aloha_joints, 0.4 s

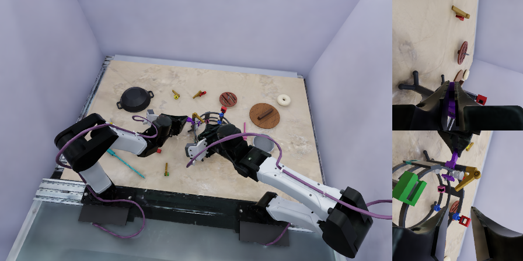R joints 51 63 37 -5 2 -76, 254 -58 177, 57 64 -52, 50 23 83, 31. L joints -42 99 32 41 -23 -101, 354 49 84, 88 -24 -41, 40 -10 91, 8. Camera -118 -37 864, 47 3 -88, 10 -99 2
[-0.725, 1.726, 0.553, 0.724, -0.399, -1.759, 0.09, 0.886, 1.091, 0.640, -0.083, 0.032, -1.330, 0.35]

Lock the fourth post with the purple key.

[-0.737, 2.066, 0.427, 1.531, -0.447, -1.620, 0.00, 0.886, 1.091, 0.640, -0.083, 0.032, -1.330, 0.36]
